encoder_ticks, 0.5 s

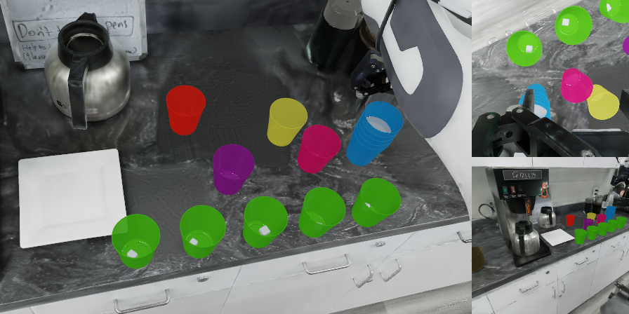R joints -2 10 -26 -95 5 103 -6, 548 -261 296, -1 1 -100, 41 91 1, 88. Camera 178 164 854, 49 -26 -83, -24 -96 15
2028,2158,1751,970,2099,3223,1982,88

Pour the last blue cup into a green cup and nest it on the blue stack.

done
